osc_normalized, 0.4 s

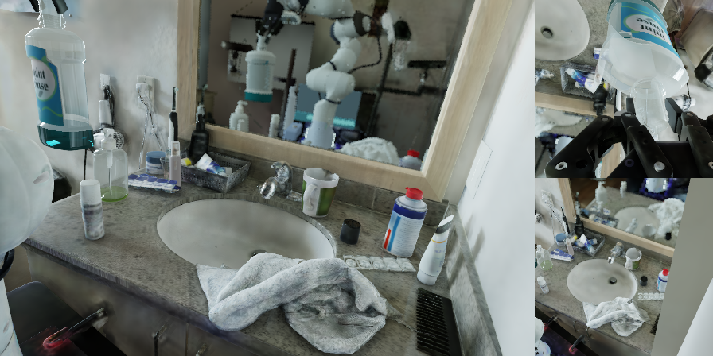R 293 293 423, 43 14 -89, -38 92 -4, 38. Camera -52 -369 400, 81 45 -37, 52 -85 11

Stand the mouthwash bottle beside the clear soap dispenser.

[-0.037, 0.046, -0.290, 0.002, 0.002, 0.003, 0.99]
